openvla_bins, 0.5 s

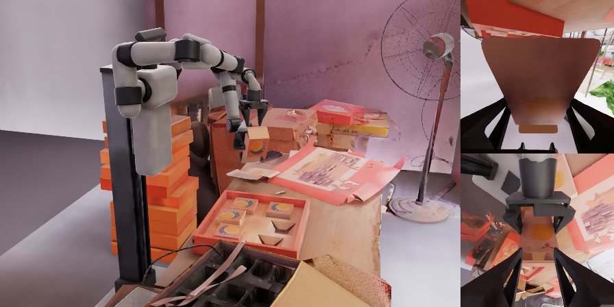R 91 -118 1948, 0 97 23, 95 -7 30, 48. L 95 -28 1960, 31 40 -86, 95 -7 31, 80. Camera 824, 0 -94 -34

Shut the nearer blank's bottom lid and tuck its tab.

132 139 115 128 128 128 137 128 128 128 128 128 128 218
